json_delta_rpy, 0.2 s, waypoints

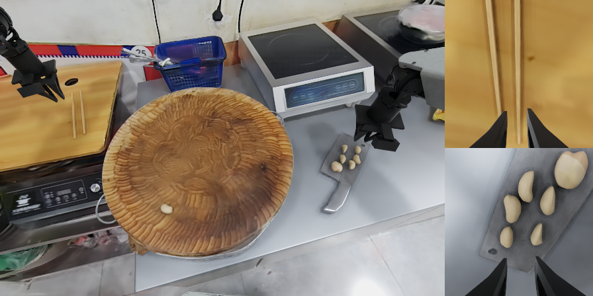R 588 -361 72, -1 0 -100, 19 98 -1, 25. L 641 544 176, 0 0 -100, -50 87 0, 18. Camera 198 -15 555, 57 9 -81, 7 -100 -6

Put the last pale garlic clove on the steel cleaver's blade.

{"right": {"position": {"x": 1.2, "y": -3.4, "z": 9.7}, "rotation": {"roll": 0.0, "pitch": -0.2, "yaw": -0.4}, "grip": 0.29}, "left": {"position": {"x": -0.2, "y": 0.2, "z": 0.1}}}
